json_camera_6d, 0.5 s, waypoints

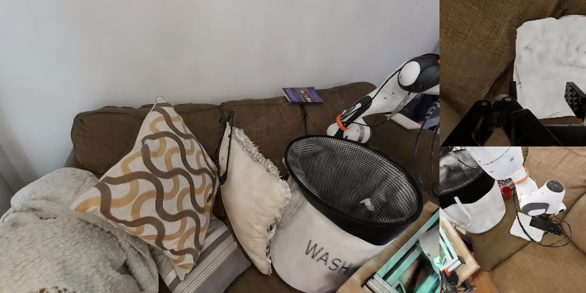R 620 117 1218, -5 84 54, -55 42 -72, 58. Camera 857, 7 -83 -56
{"arm": {"position": [0.620, 0.117, 1.218], "rotation": [0.832, 0.336, -0.442, -0.552, 0.424, -0.718], "gripper": 0.058}}

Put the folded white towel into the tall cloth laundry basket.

{"arm": {"position": [0.616, 0.151, 1.271], "rotation": [0.832, 0.354, -0.427, -0.551, 0.432, -0.714], "gripper": 0.057}}
